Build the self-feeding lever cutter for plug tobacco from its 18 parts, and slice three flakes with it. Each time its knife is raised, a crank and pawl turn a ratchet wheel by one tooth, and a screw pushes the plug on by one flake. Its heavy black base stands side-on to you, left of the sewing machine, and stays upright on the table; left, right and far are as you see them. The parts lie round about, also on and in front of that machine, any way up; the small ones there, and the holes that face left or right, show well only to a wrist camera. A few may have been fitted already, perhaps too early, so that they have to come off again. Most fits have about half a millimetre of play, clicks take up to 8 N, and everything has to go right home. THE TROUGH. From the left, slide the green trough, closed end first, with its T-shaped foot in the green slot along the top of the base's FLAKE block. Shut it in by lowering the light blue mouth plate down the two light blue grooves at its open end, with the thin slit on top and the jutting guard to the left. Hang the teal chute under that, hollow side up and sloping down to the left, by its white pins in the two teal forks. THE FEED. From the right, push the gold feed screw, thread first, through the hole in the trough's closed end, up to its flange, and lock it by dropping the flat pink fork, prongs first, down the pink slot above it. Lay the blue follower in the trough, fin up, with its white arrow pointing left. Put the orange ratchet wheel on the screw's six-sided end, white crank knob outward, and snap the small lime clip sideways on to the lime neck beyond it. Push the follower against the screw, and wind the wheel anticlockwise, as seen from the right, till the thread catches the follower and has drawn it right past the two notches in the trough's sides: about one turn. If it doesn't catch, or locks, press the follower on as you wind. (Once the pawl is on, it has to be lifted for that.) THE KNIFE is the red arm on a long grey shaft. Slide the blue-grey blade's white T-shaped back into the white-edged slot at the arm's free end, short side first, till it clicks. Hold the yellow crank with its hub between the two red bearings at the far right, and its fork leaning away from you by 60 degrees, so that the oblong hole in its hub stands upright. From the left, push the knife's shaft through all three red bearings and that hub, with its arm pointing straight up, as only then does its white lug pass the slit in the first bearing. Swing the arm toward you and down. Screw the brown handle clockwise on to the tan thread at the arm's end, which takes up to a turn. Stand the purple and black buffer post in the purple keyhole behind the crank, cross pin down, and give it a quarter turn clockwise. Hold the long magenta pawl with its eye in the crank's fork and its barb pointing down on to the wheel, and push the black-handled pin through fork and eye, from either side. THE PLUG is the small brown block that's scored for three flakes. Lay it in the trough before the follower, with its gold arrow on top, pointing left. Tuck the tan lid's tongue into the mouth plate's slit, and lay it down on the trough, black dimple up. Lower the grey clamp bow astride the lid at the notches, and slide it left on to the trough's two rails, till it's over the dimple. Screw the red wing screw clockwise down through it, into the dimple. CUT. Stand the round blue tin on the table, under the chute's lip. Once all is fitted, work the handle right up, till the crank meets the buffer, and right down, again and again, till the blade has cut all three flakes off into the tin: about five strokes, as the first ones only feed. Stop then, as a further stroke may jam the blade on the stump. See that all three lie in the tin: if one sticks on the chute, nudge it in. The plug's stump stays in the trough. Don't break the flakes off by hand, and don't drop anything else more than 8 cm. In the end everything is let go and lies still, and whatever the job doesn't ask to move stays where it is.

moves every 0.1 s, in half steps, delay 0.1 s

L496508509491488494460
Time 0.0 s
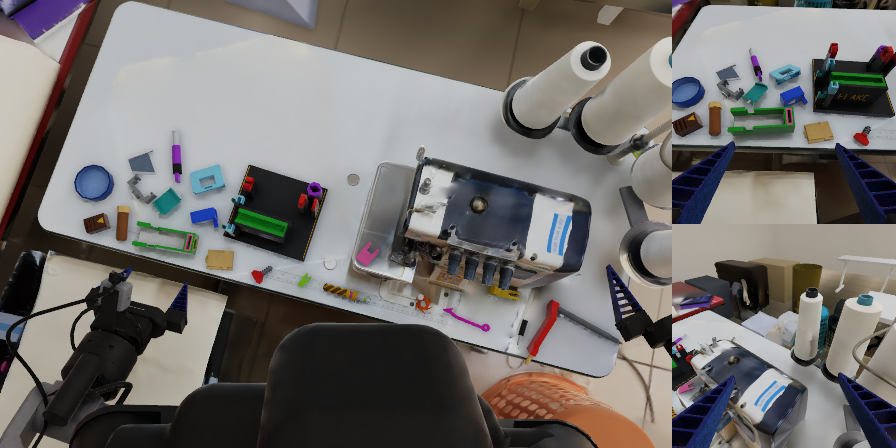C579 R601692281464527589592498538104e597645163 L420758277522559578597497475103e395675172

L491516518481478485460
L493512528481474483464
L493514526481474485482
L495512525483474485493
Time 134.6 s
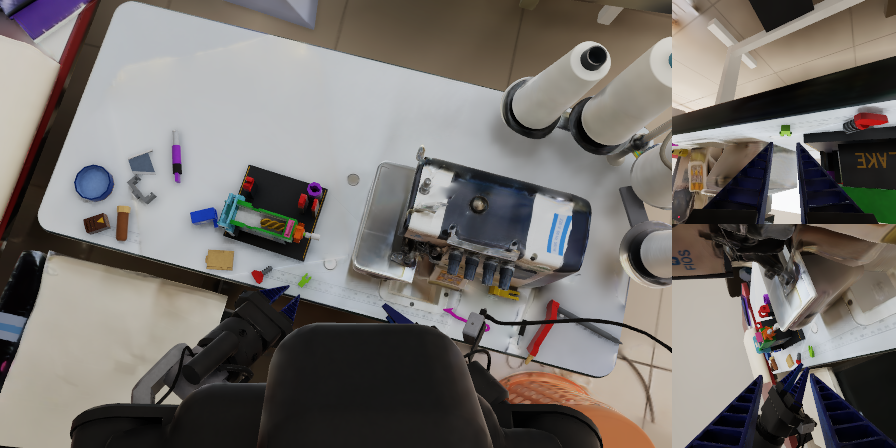C579 R520756262443541572520591464049e585687166 L478784271544574550425501566025e407705188

L508516513502502500500
L510512508
L509510506
L509508506
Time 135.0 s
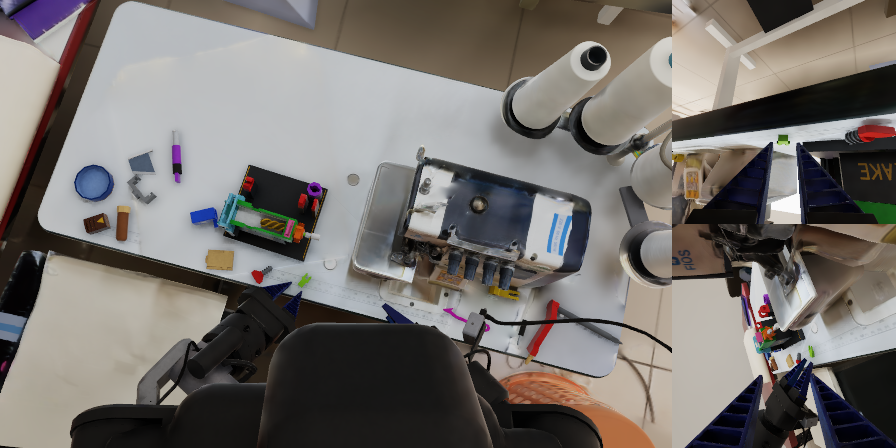C579 R520756262443541572520591464049e585687166 L479787273545574550425500566025e408707190

L505504505
L505504505
L507504507
L509504506
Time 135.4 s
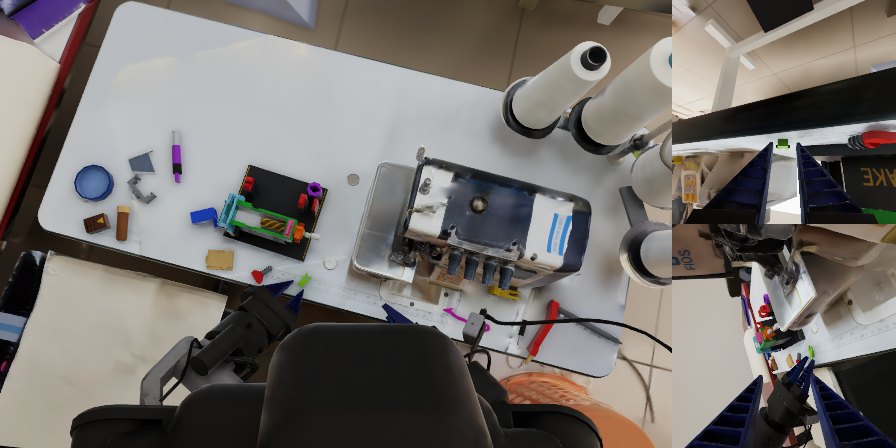C579 R520756262443541572520591464049e585687166 L480789275544574550425500566025e409708191

L509506504
L507504503
L504502501500500500474
L502502500500500500474
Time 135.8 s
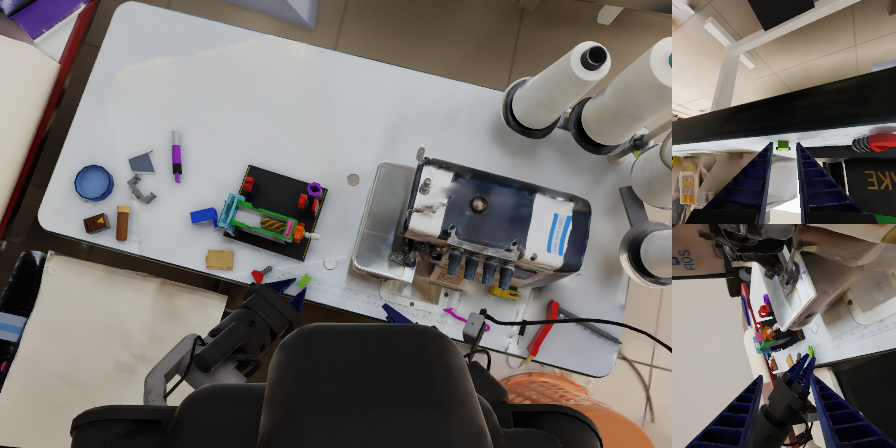C579 R520756262443541572520591464049e585687166 L481789275545574551425500566013e410709192

L500502500500500500487
L500502500500500500491
L500502498500500500491
L500502498500500500491
hold
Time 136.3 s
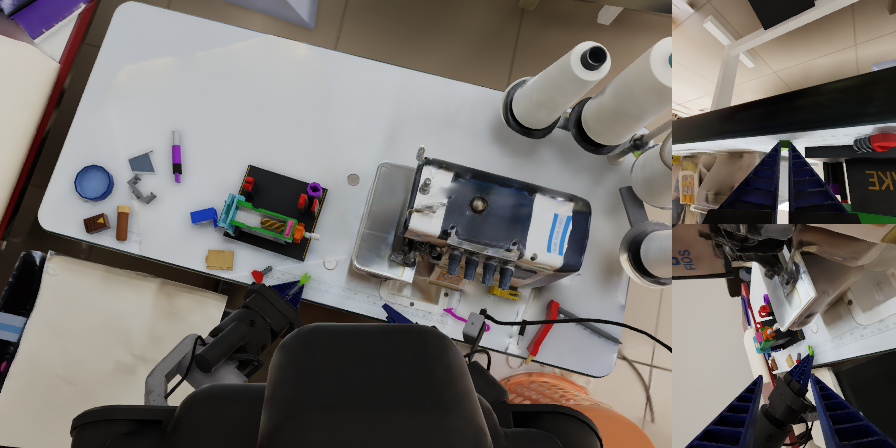C579 R520756262443541572520591464049e585687166 L481789276545574551425500566010e410709192

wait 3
L498484500505506505491
L498468502512512508491
L499468506519518513491
L499480508523522516491
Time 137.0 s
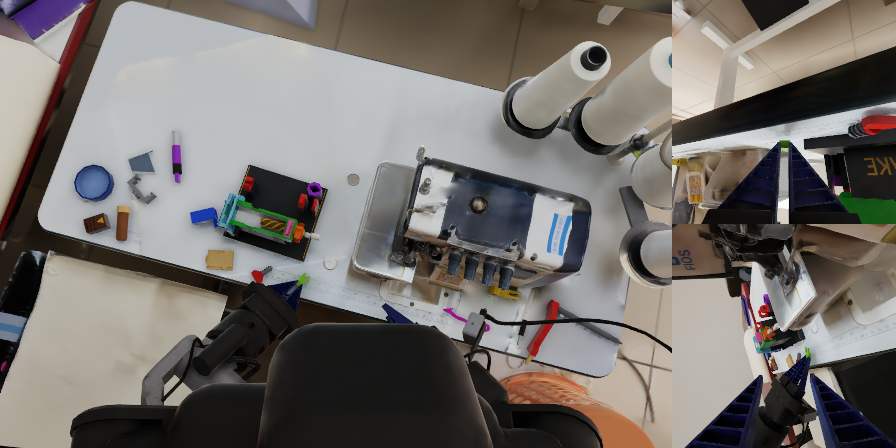C579 R520756262443541572520591464049e585687166 L480786276544573553431490571010e408708192

L499484508525522516491
L499484508525522516491
L498486509526522518491
L498486509526522518491
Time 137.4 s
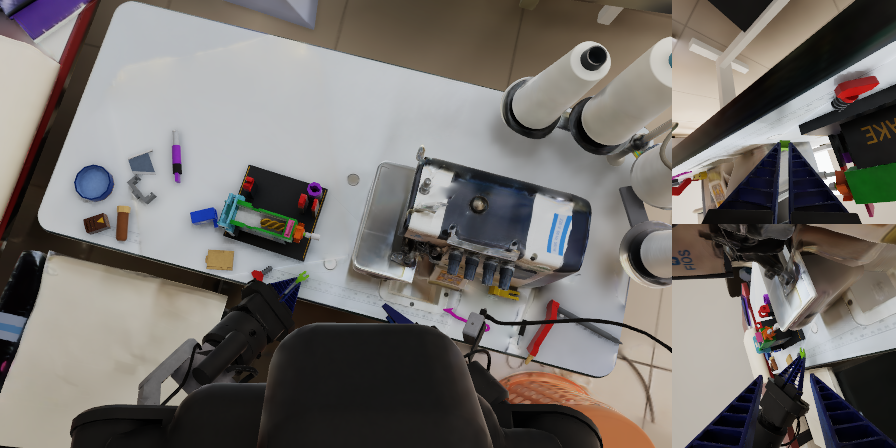C579 R520756262443541572520591464049e585687166 L479783277544568558446468578010e407706191

L499486506526522518491
L499486506526522518491
L499486506526522518491
L499486506526522520491
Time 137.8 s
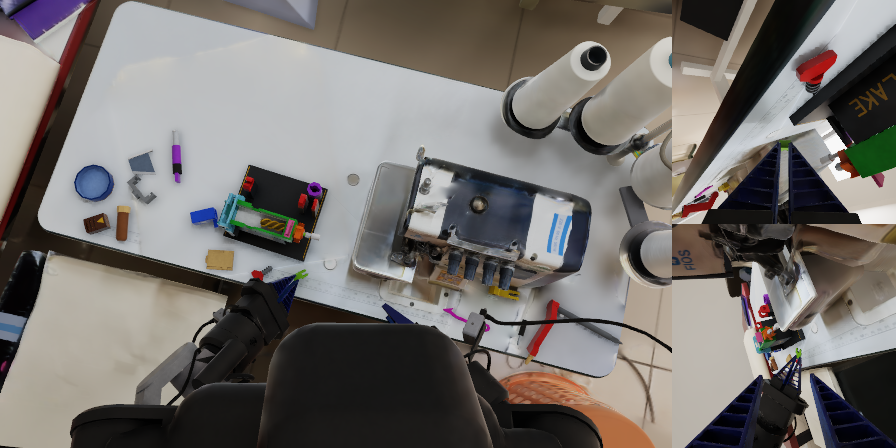C579 R520756262443541572520591464049e585687166 L478781279544563564465447577010e406705191

L499488506526520520491
L499486508526520518491
L499486508526520518491
L499484508526520520491
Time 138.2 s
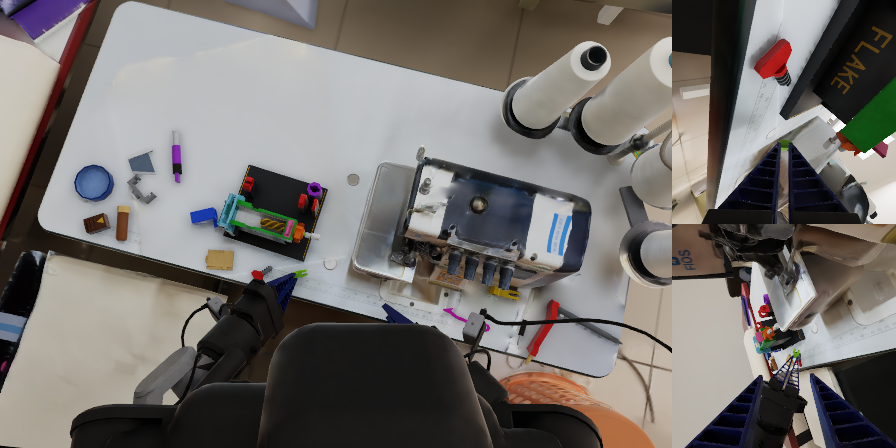C579 R520756262443541572520591464049e585687166 L478779279545558568483431571010e406705190

L499486508526518520491
L499484508526518518491
L498486509526518520491
L499486508526518520491
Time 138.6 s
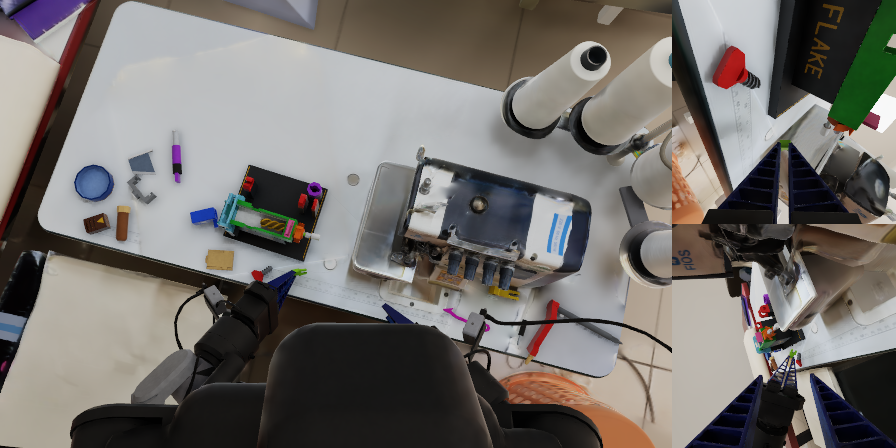C579 R520756262443541572520591464049e585687166 L478777280547552571504418557010e407705188

L501486508526518520491
L499486506528518519491
L499486506528518519491
L497488507526516520491
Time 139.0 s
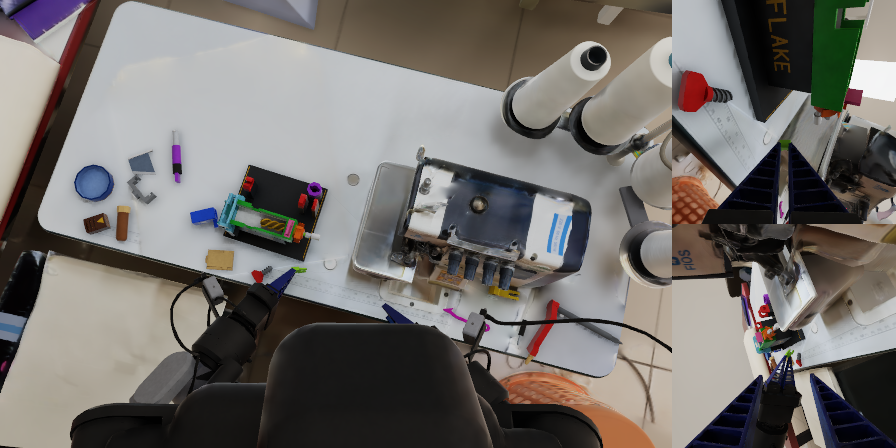C579 R520756262443541572520591464049e585687166 L478775281550545574524411538010e410705186

L499486508526516520491
L499486508528516519491
L499486506528516519491
L497488507528514521491e515504493
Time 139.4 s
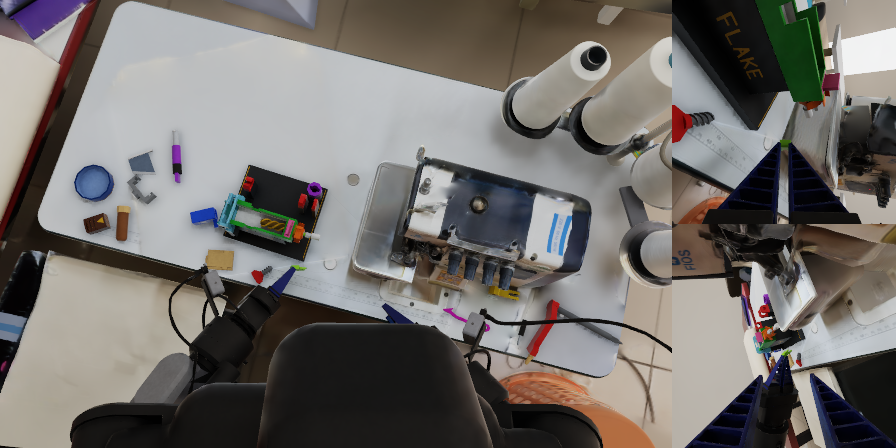C579 R520756262443541572520591464049e585687166 L478772282553537576544411513010e414706183

L499486506528514521491
L501486506526514520491
L501486506528514519491
L499488506528514519491
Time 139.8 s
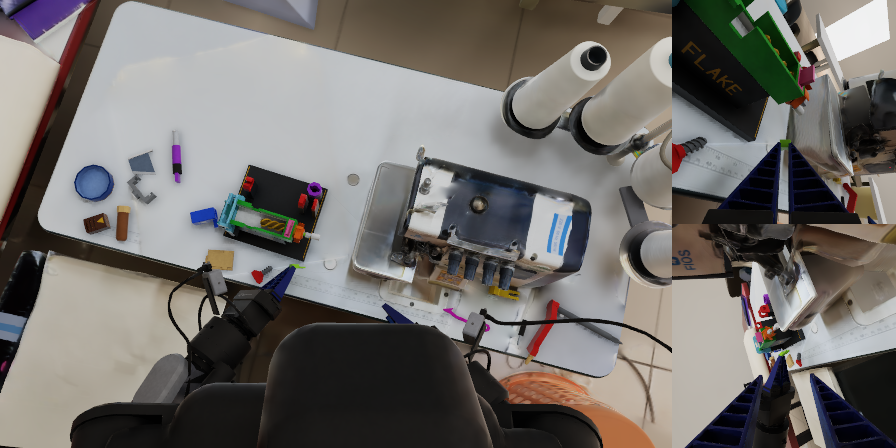C579 R520756262443541572520591464049e585687166 L479770283556530577558419490010e418707181

L499488504528514521491
L499488504528514521491
L501488504528514519491
L499488506530512521491
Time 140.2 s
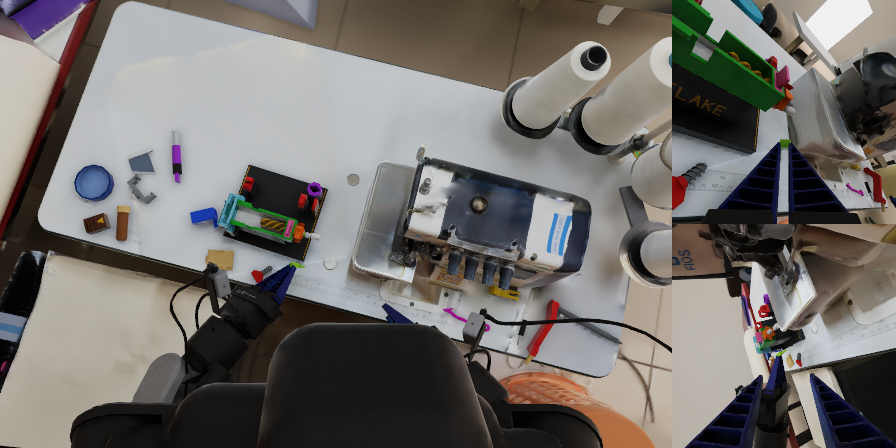C579 R520756262443541572520591464049e585687166 L479769283560525576566431470010e421708181

L501488506530512521491
L501488506528512521491
L501488506528514521491
L501486508530514519491
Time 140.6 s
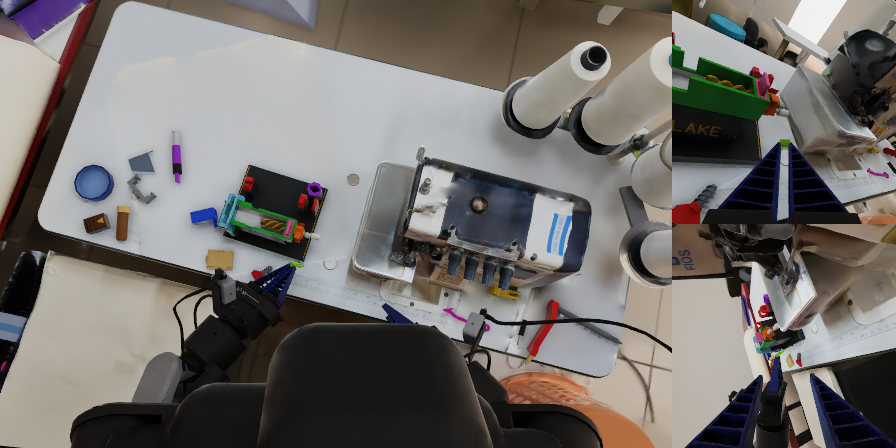C579 R520756262443541572520591464049e585687166 L479768283564519575572451451010e425710181

L501488506530512519491
L501488506530512521491e492506514
L501488506530512521491e487506517
L505488503530514519491
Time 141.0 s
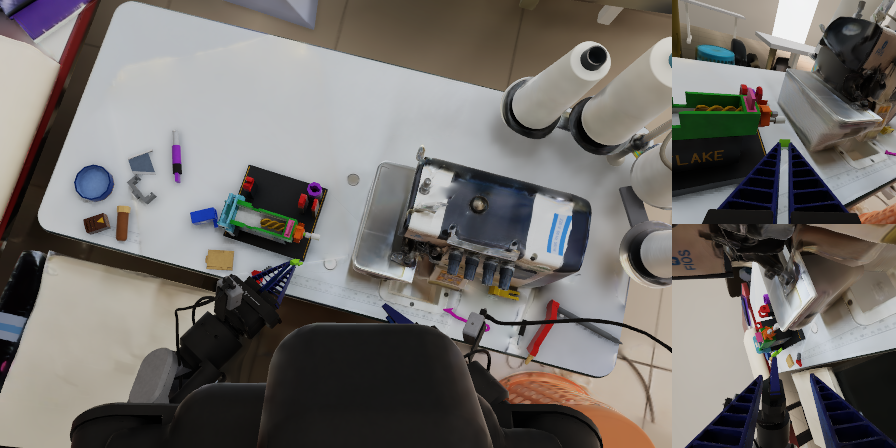C579 R520756262443541572520591464049e585687166 L479766283568513572573475436010e426711183

L505490503532512518491
L501490506532512520491
L503490506530512521491e487504517
L501488506530512521491e483504517
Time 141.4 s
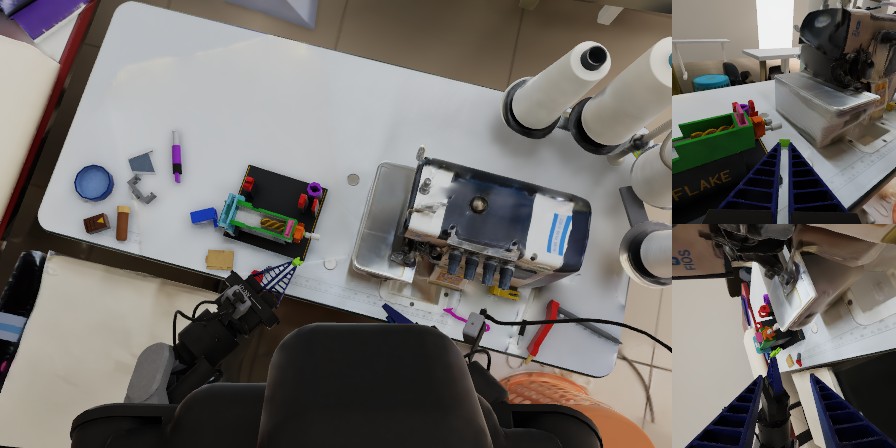C579 R520756262443541572520591464049e585687166 L480765283573508568568502427010e426713186

L505490503530512519491
L505490503532512518491
L503492504532512518491
L501492504532512518491
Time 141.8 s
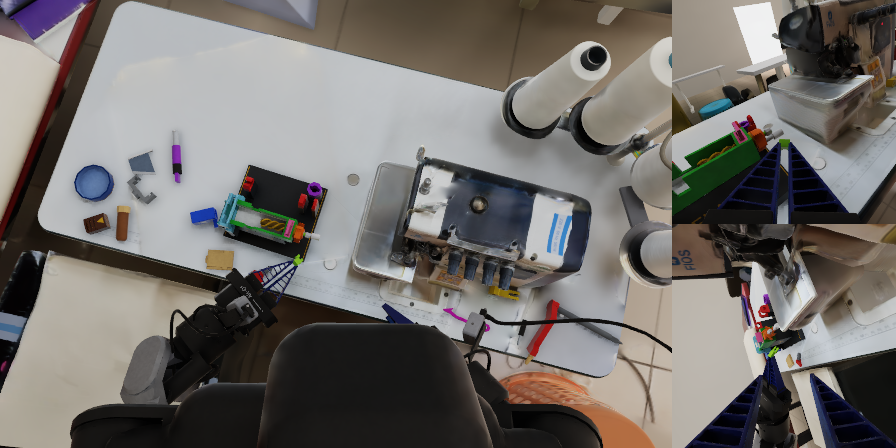C579 R520756262443541572520591464049e585687166 L481764283577505563559528425010e424714189

L501490506532510518491e483502519
L503490506532510518491e479500520
L504494501530512521491
L504492501530512519491
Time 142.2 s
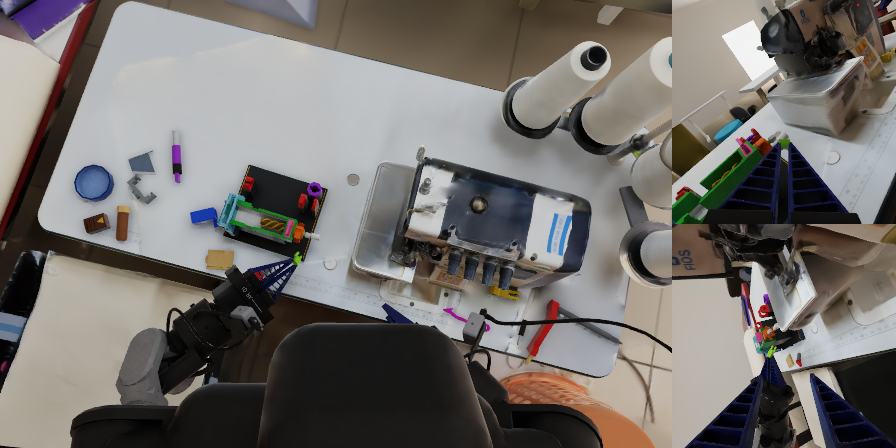C579 R520756262443541572520591464049e585687166 L481764283581503558548553430010e422715193

L503492504532512518491
L501492504532512518491
L501492506518508511491
L501494504507502503491
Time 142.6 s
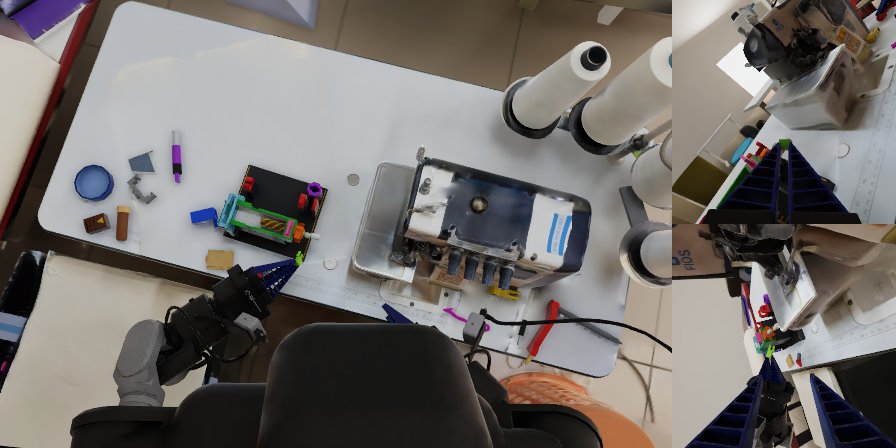C579 R520756262443541572520591464049e585687166 L481763283586503551533573440010e421715195

L501494504
L501494504
L498494502
L500494502
L500496502
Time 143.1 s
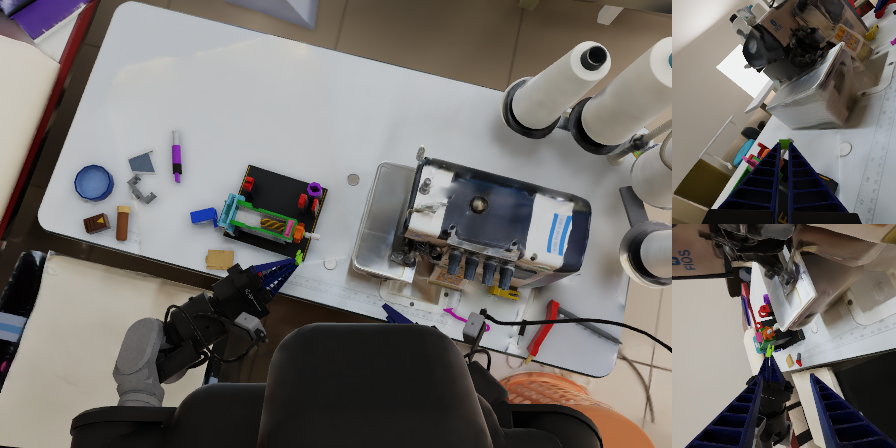C579 R520756262443541572520591464049e585687166 L481763283586503552533573441010e421716196

hold
hold
L500498502514506508491
L502498500527510515491
L502500500532510518491
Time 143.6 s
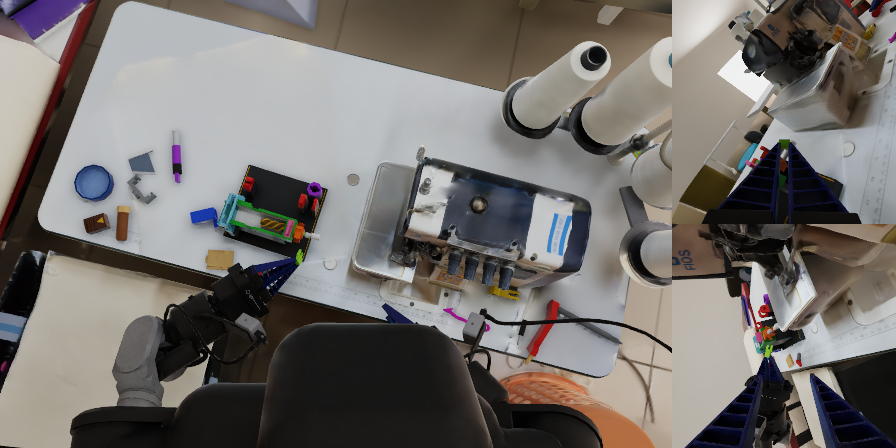C579 R520756262443541572520591464049e585687166 L482762283587503548527581447010e421716197

L502502500530510519491
L502502502532508517491
L502502502534508516491
L506506499534506516491e493502518
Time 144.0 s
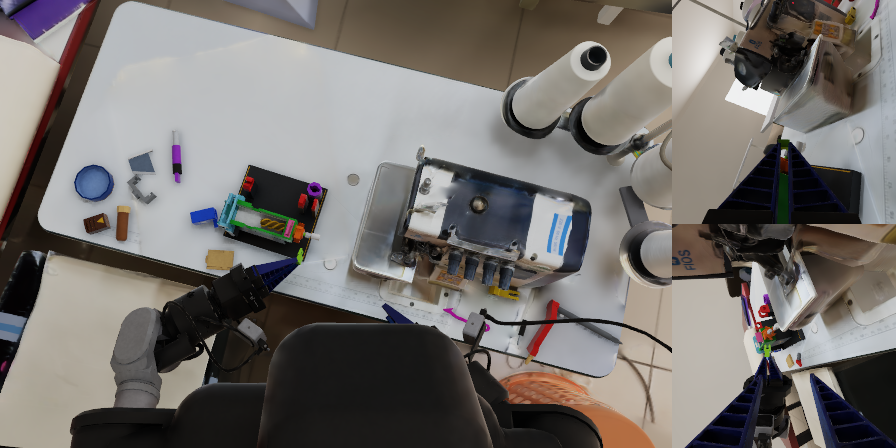C579 R520756262443541572520591464049e585687166 L482763283590503543513594467010e421717201

L506506501533506514491e493502520
L509510496533504512491
L512508498535500512491
L503514506521498506491
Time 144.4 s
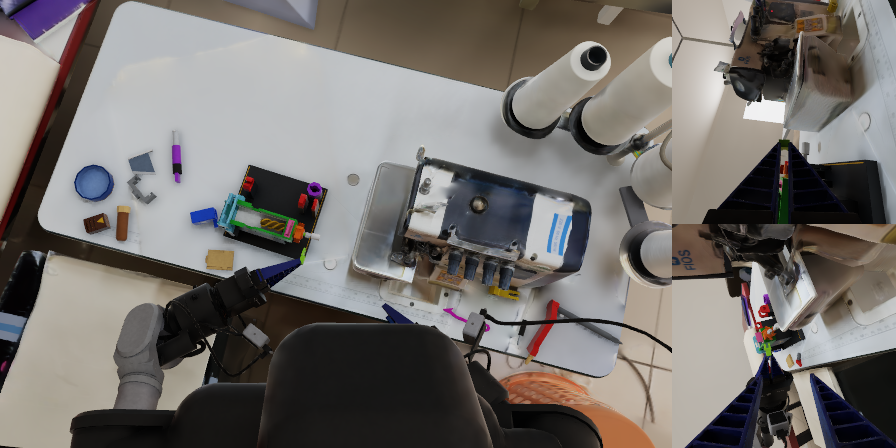C579 R520756262443541572520591464049e585687166 L484763283591501542503599490010e422718204

L494516513509500502491
L493514516504500501491e488502533
L494510513504500501491e487500527
L497514507
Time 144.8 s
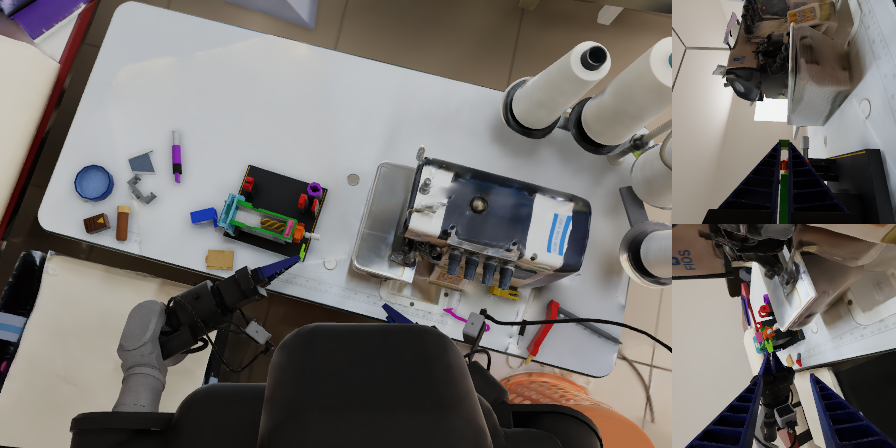C579 R520756262443541572520591464049e585687166 L483766286590499543501600498010e423719208

L499508506502500502491
L497508507
L497506507504500499491
L497506507
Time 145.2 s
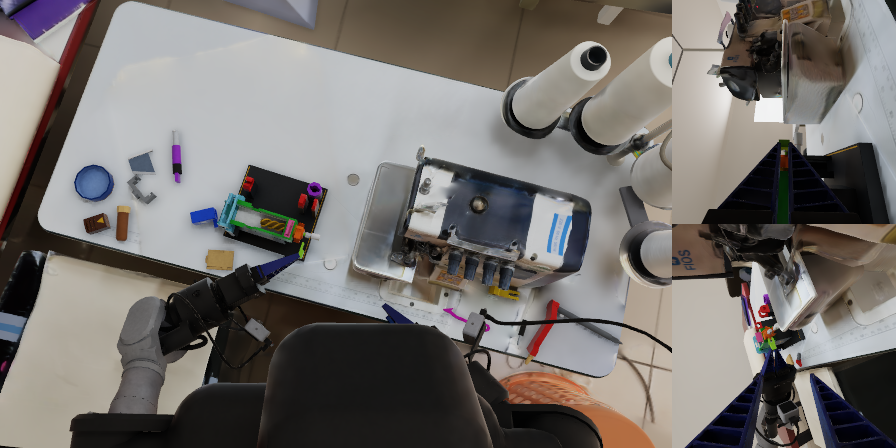C579 R520756262443541572520591464049e585687166 L482768287591499542500600501010e422719212

L499506504
L499502504
hold
hold
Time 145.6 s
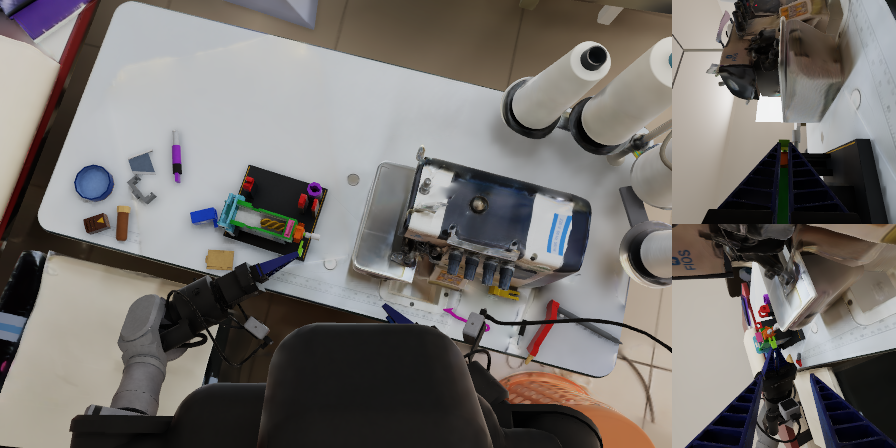C579 R520756262443541572520591464049e585687166 L482768288591499542500600501010e423719214

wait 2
L501500504
L501500508
L502500510
L502500510
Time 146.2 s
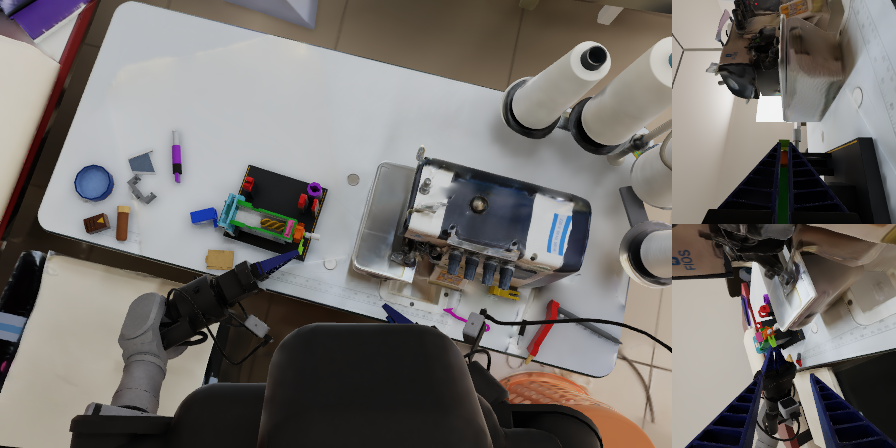C579 R520756262443541572520591464049e585687166 L482768289591499542500600501010e423719215

L504500509
L504500509
L502502510
L502502510e492498512
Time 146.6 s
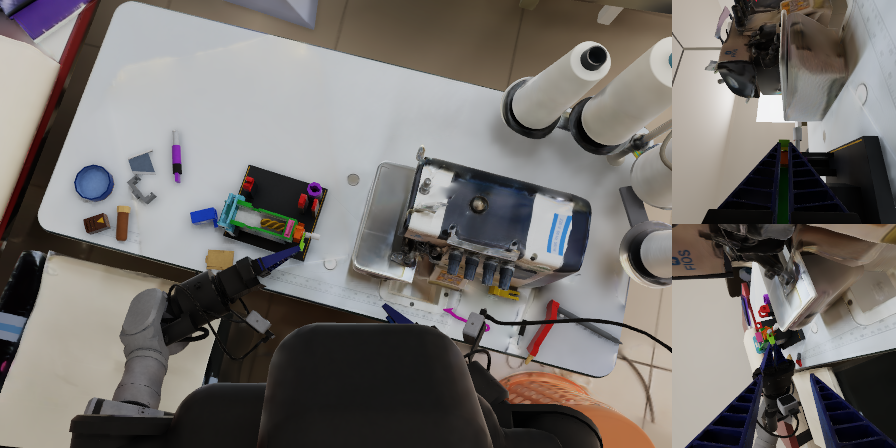C579 R520756262443541572520591464049e585687166 L483768291591499542501600501010e423719216

L502500510e490496510
L503502507
L504502511
L502502512
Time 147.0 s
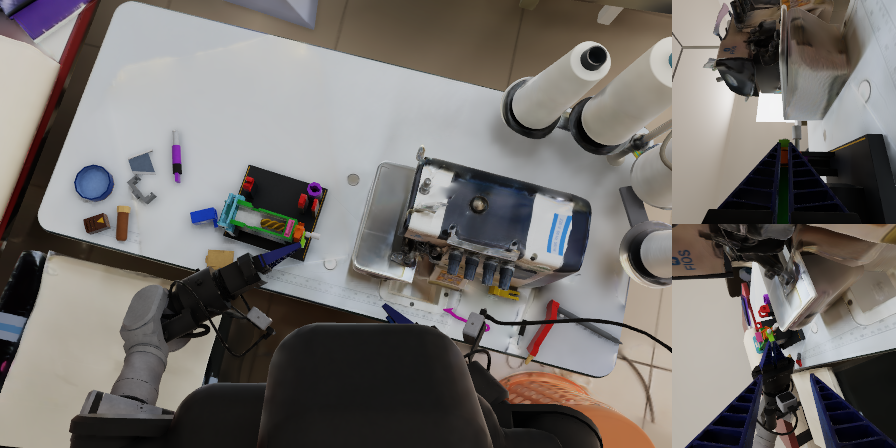C579 R520756262443541572520591464049e585687166 L483768292591499542501600501010e422719218

L501502506
hold
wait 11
L500500502500500500514
L500500500500500500514
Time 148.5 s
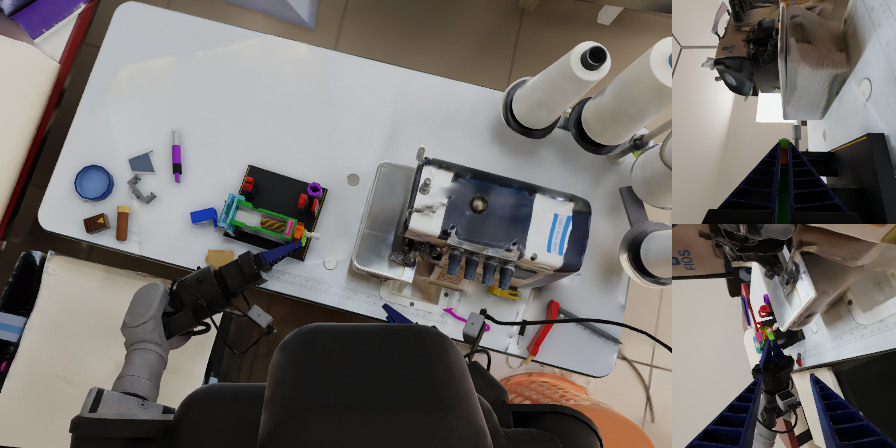C579 R520756262443541572520591464049e585687166 L483768293591499542501600501011e422719219

L500500498500500500511
L499500494
L479500484
L461500475
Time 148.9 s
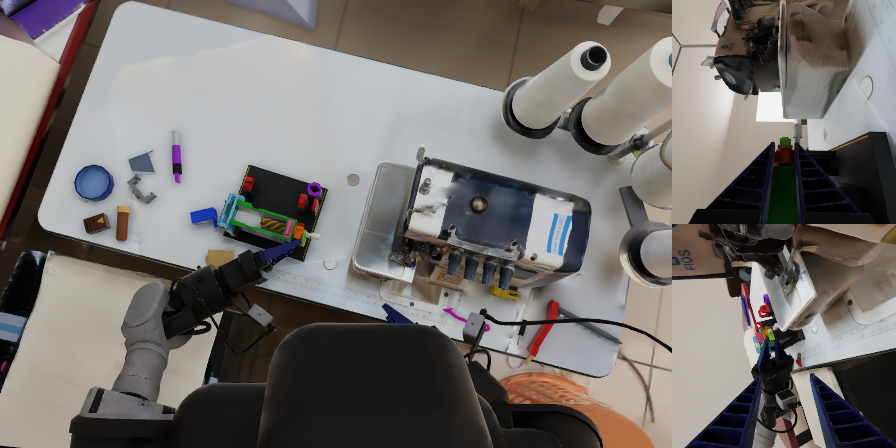C579 R520756262443541572520591464049e585687166 L482768292591499542501600501022e421718217

L457486463498498500500
L466470458494496501500
L465486474483490505514
L459506497475482507514
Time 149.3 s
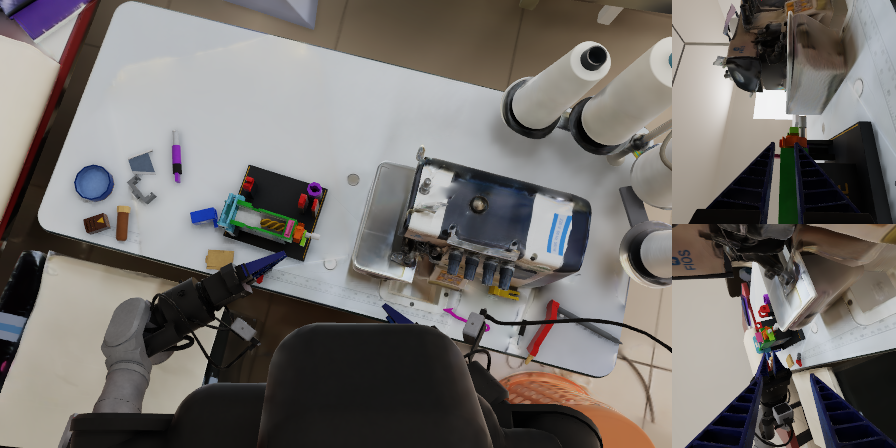C579 R520756262443541572520591464049e585687166 L474765287589503546499600494027e416716207

L456514504471480509509
L458516502471480509500
L460514503471480509500
L460516503471480509500
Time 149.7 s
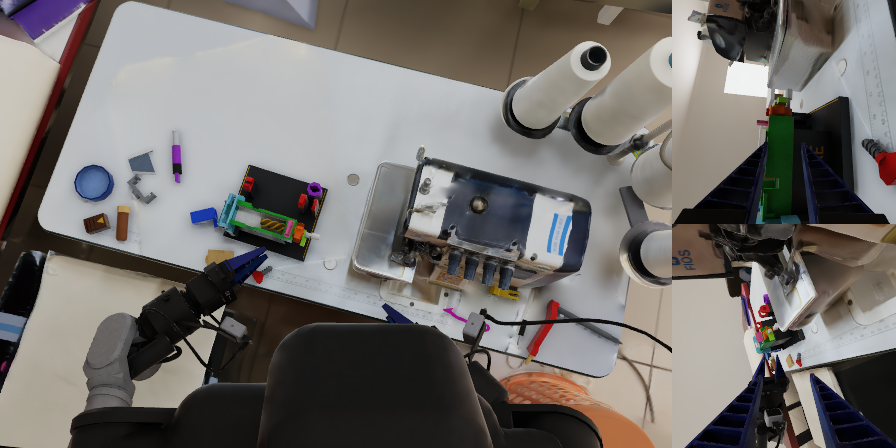C579 R520756262443541572520591464049e585687166 L466769289581518556496597475036e411711198

L460514501471482509500
L462514501469482510500e447458488
L464512503470482512500e439452501
L465512500470484512500
